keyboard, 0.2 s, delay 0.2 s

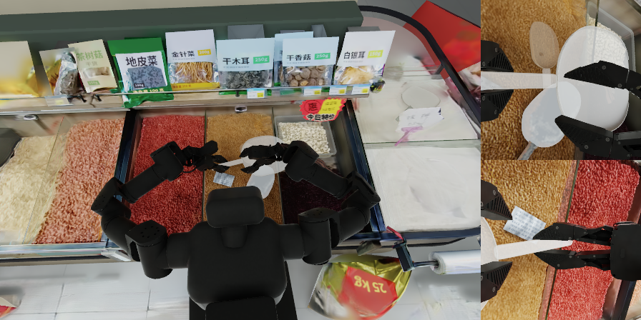R -1 1065 632, -62 76 19, -10 -32 94, 56. L -86 1102 643, 58 76 28, 24 17 -96, 22. Camera 1281, -1 85 52, 100 1 0

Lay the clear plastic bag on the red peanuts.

R> a5 f30 k4 e4 j4 z20 L> a40 f17 w5 q11 l2 x22
